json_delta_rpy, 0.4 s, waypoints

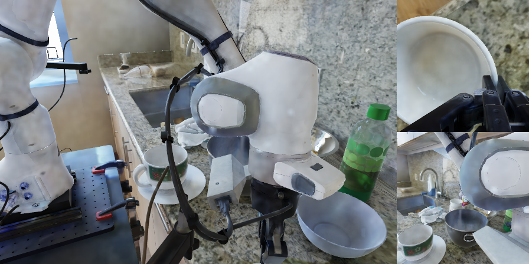R 382 -455 231, -9 -16 -98, 49 85 -19, 7. Camera 160 -680 631, 35 82 -45, 92 -39 0

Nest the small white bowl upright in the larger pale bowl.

{"arm": {"position": {"x": 1.9, "y": 2.5, "z": 48.2}, "rotation": {"roll": 0.1, "pitch": 0.2, "yaw": -0.4}, "grip": 0.00}}
